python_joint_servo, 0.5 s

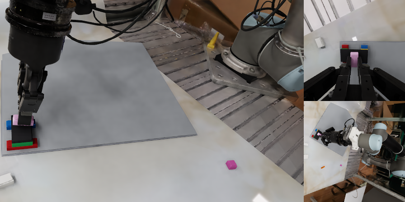R joints -18 -69 93 -121 -84 8, 666 -65 51, 18 6 -98, -39 -91 -12, 15. Camera 833 290 427, -65 -45 -61, -70 67 25
arm.servo_j([-0.313, -1.211, 1.618, -2.120, -1.464, 0.135])
arm.gripper.move(0.015)

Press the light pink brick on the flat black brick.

arm.servo_j([-0.311, -1.202, 1.624, -2.135, -1.464, 0.136])
arm.gripper.move(0.000)
